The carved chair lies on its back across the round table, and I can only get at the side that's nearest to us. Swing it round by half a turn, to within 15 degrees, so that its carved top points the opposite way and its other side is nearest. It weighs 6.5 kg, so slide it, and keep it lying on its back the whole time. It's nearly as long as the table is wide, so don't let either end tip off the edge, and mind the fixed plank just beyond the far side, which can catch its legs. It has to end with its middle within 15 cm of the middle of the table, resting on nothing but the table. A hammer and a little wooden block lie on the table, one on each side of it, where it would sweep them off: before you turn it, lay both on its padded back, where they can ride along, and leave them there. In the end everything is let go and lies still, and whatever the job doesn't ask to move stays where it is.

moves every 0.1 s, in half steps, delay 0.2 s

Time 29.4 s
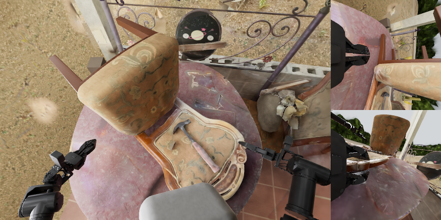C561 R592727315422532553545589513039e603677221 L387707316537538585592500460000e388656182

R490502485
R490502481498502502490
R489502479
R487502477498504502490
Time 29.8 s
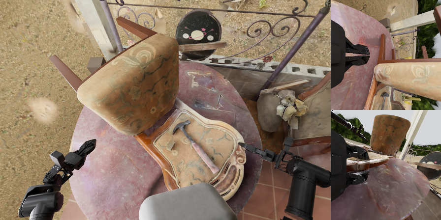C561 R591727313422532554545588513039e603678219 L387707316537538585592500460000e388656182

R489502477
R487502473
R486502469498504502490
R486502465
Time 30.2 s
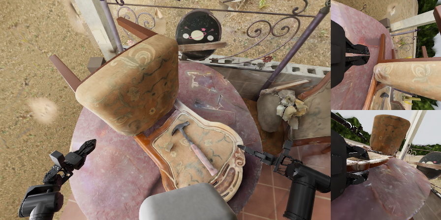C561 R589727310423532555545589512039e600680214 L387707316537538585592500460000e388656182

R486500465498504502490e492504455
R486500465e492502455
R485502463500504502490
R486500465
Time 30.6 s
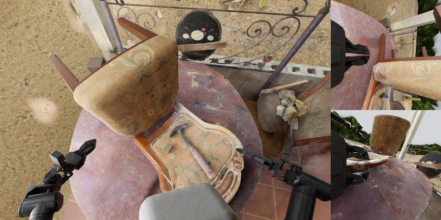C561 R587727305424531557545589511039e597681207 L387707316537538585592500460000e388656182

R484500466498504502490
R484500466
R484500466498504500490
R484500466
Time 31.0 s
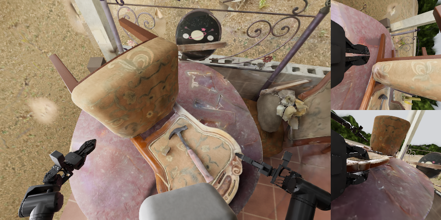C561 R584727299425531559545589510039e594683199 L387707316537538585592500460000e388656182

R484500468498504502490e492494455
R484500468e494490454
R483500464498504502490
R484500466
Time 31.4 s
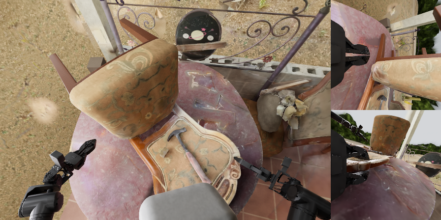C561 R581727293427531561545589509039e590683193 L387707316537538585592500460000e388656182

R486500471
R489500477498502500490
R492500481e504486469
R492498483e510484469
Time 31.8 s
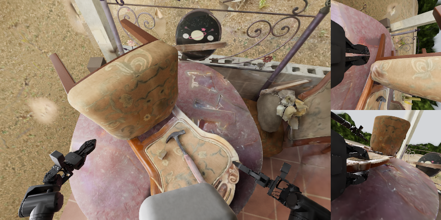C561 R578727288428531563545589508039e587682186 L387707316537538585592500460000e388656182

R490500481498500502490
R492500483
R495498489
R495498489
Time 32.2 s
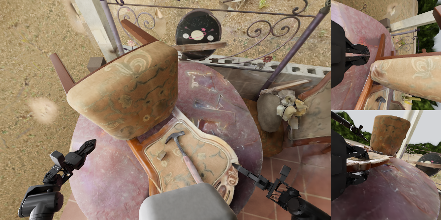C561 R577727286429531563546589507039e587681182 L387707316537538585592500460000e388656182

R492498487498502502490e509484477
R493500489e513482476
R495500489
R497500494
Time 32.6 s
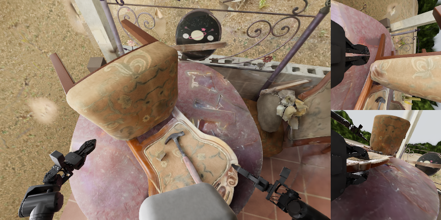C561 R576727284430531564546589506039e587680180 L387707316537538585592500460000e388656182

R497498494
R497498494
R497498494
R497500494
R497500494
R497498494
R497498494
R497500494
R497500494
R497498494
R497498494
R495498491
R493500489
R490498483500502502490
R487498477
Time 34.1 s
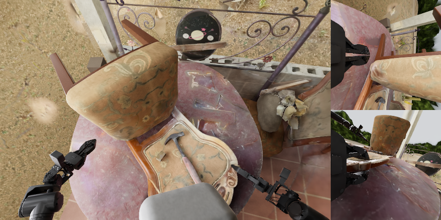C561 R576727284430531564546589506039e588679178 L387707316537538585592500460000e388656182

R482498470e494482465
R480498468498502502490e495478460
R478500466498504502490
R478498466
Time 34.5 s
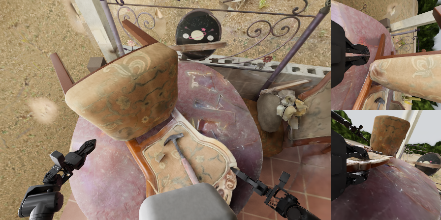C561 R574727280431531566546589506039e585677174 L387707316537538585592500460000e388656182

R478498466498502502490
R478498466498502502490
R478498468498504502490e495470460
R478498468e501464458
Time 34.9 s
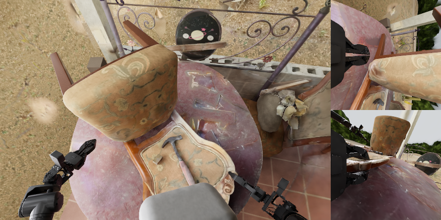C561 R570727275433531567546589505039e582674167 L387707316537538585592500460000e388656182

R476498465496502502490
R476498465
R476498469498504502490
R476498469e502460464
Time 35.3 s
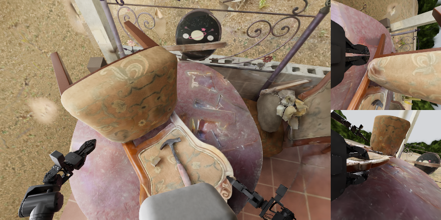C561 R567727269435531569546589503039e580669160 L387707316537538585592500460000e388656182

R478498470e514456466
R476498469498500504490
R481498476
R484498482e514468480
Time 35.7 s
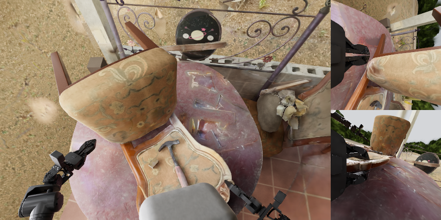C561 R564727264437531571546589502039e579664155 L387707316537538585592500460000e388656182

R489498489e521474487
R491498489
R498498496
R502498498
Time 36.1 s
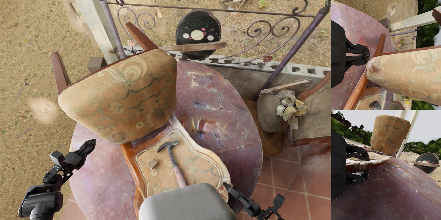C561 R562727262437531571546589502039e580660152 L387707316537538585592500460000e388656182

R500498498498500502528e520486498
R500498498498502502528e518486496
R500500498498502500525
R502506496498500498512
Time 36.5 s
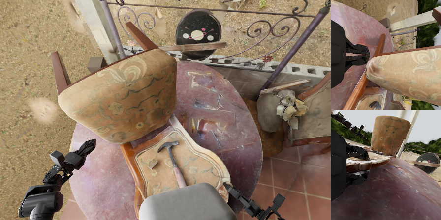C561 R562727262437530571545589502046e581659152 L387707316537538585592500460000e388656182

R504504498
R504504500
R504504500
hold
